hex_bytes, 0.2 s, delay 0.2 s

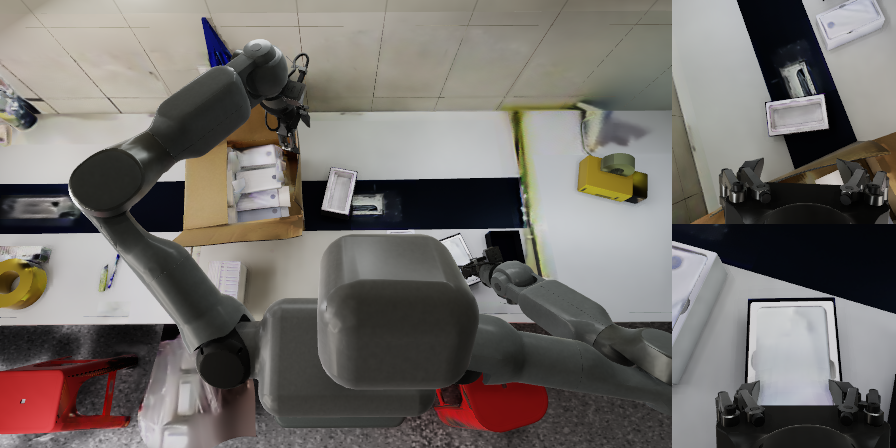R 420 1239 292, -13 93 35, 94 0 35, 73. L -86 870 544, 23 97 6, -32 14 -94, 81. Camera 1291, 0 94 33, 100 0 0

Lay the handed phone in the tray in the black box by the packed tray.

81C8027CB8008097FD0738008008008008008001A4
